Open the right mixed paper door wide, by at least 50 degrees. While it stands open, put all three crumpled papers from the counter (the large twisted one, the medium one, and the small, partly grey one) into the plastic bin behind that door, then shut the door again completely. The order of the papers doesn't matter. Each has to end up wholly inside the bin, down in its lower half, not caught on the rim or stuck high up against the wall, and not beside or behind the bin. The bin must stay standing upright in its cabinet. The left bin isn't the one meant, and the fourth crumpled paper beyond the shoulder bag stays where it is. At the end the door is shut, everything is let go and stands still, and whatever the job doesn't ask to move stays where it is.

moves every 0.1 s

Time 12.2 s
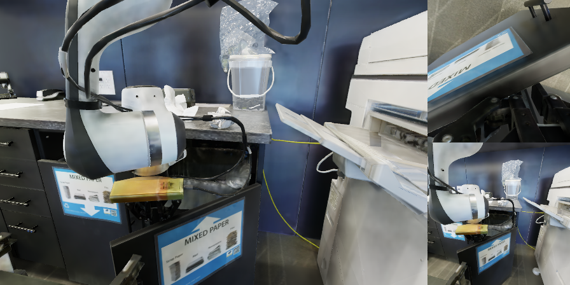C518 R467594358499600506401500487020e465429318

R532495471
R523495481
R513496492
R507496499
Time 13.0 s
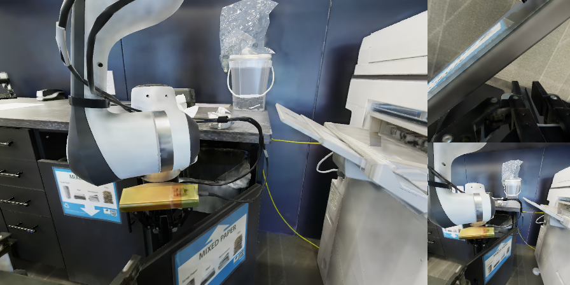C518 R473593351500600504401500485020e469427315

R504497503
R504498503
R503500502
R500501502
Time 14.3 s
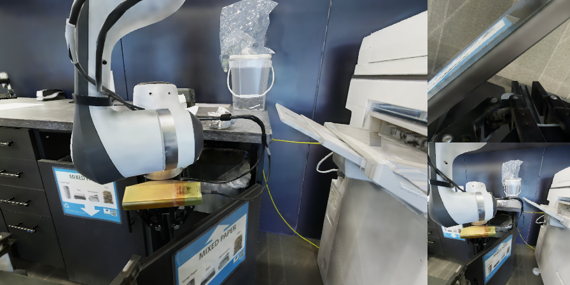C518 R474592352499600506401500485020e470427314

R500502500
R500502499
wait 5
R498496505
R496493509501501499500
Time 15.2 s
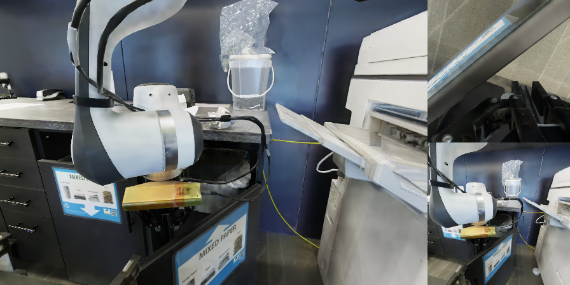C518 R474593353499600506401500485020e469427315

R492483519501504498500
R489475526501507496500
R489458538501514494500
R489444545502519492500
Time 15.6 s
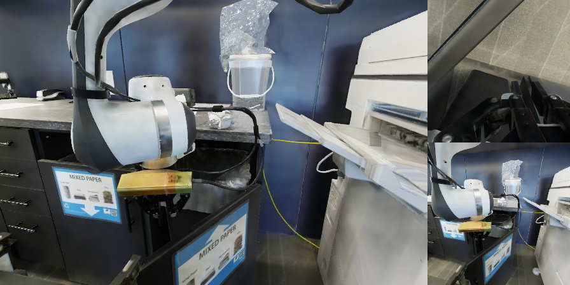C518 R470588362502600508400502494020e466424313

R495428550503527491540
R501418549503533491540
R510412545504540492540
R516410541505544493540
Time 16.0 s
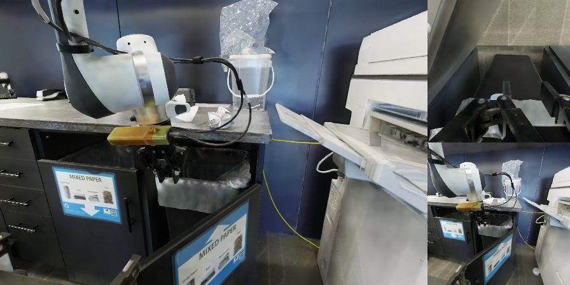C518 R470569378512599511403509522040e457413307

R522411537505547494540
R525413535506549496533
R529418536506552498524
R531422537507553499515
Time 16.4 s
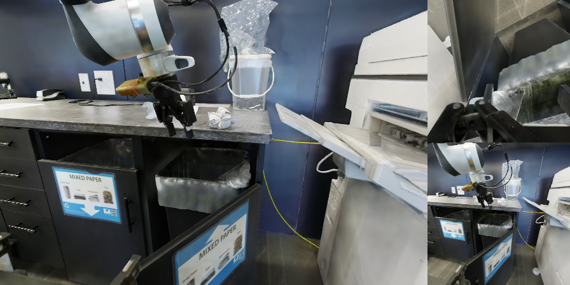C518 R479540393523597510431509572079e451405297

R533432539507553500506
R534441540506552501500
R536456539505551502500
R538469540504550502500
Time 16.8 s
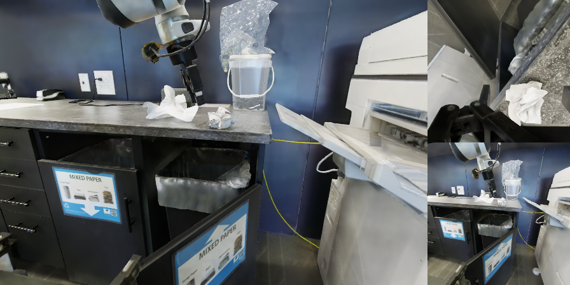C518 R491520404528596505478502597082e450405297

R534486536502541502500
R528497531501534502500
R515505522499521502500
R505506514499511502500
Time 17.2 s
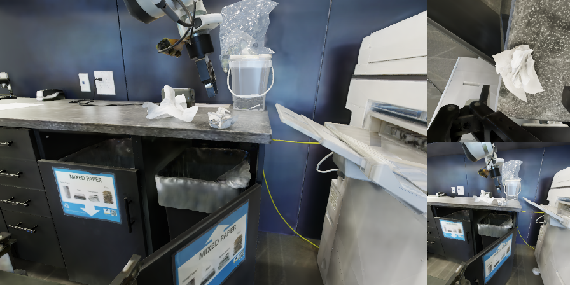C518 R500516412528596499509498600082e452410305

R497505508498505502500
R494503503498503502500
R493501501498502503500
R493501500498501503500
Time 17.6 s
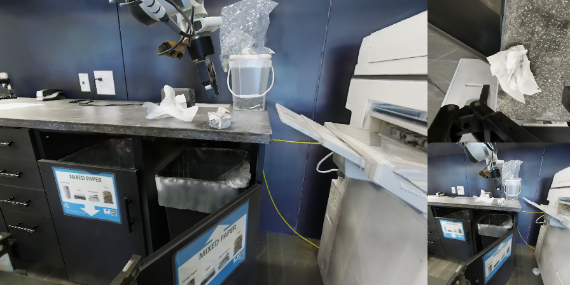C518 R500517414527596497514499599082e452412307

R495501500
R497501500
hold
hold
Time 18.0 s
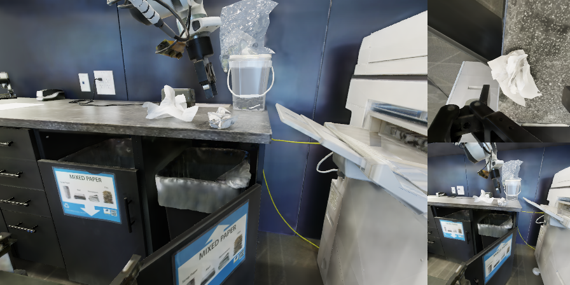C518 R499517414526596496515500599082e451413308

hold
hold
hold
hold
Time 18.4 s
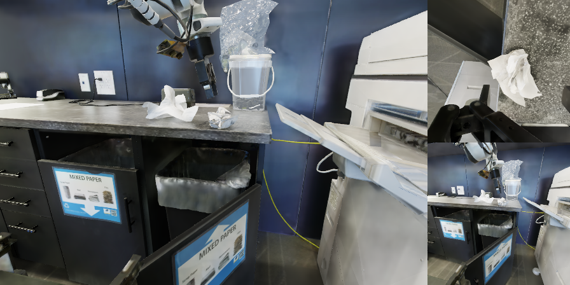C518 R500518414526597496513501599082e451413308

hold
R504502498500492504500
R507504497500485509500
R514509496500473516500
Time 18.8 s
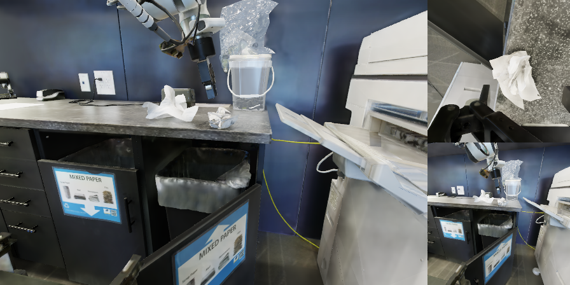C518 R500518413521598496504503600082e453413308

R519512495500465521500
R518523497501468519500
R515534500502475515500
R506544504502485509500
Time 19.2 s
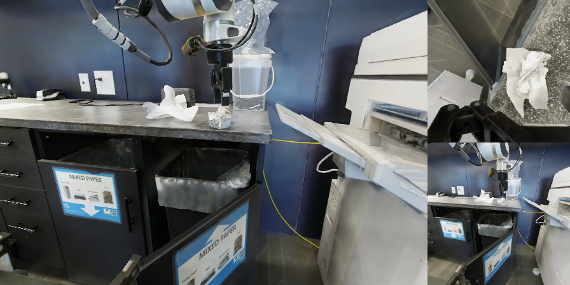C518 R506523410504600498476503597082e460414307

R500550508502492504500
R498543510503496501500
R498534510503498500500
R500518509503499500460
